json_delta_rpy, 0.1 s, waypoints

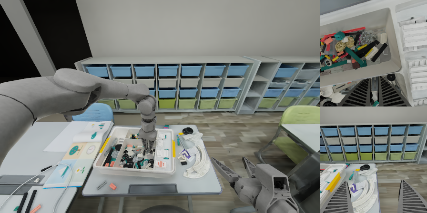R 334 -254 213, 92 1 -38, 2 -100 0, 119. L 526 107 35, 0 5 -100, -29 -96 -5, 15. Base. Camera 45 26 666, 84 1 -55, 1 -100 0

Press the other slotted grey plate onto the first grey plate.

{"right": {"position": {"x": 0.3, "y": 0.0, "z": -0.6}, "rotation": {"roll": 0.0, "pitch": 0.1, "yaw": 0.0}}, "left": {"position": {"x": 0.8, "y": 0.9, "z": -2.6}, "rotation": {"roll": -0.1, "pitch": 0.1, "yaw": 0.1}}, "base": {"forward": -0.1, "left": 0.0, "turn_left": 0.0}}
